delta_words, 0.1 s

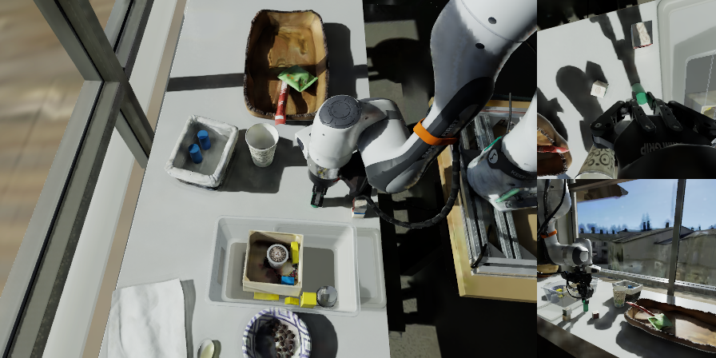R 127 845 389, 0 100 1, -27 1 -96, 29. Camera 904, 0 89 46, 100 0 0

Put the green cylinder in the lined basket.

R left 6 up 25 away 3 tipaway 0 close 28
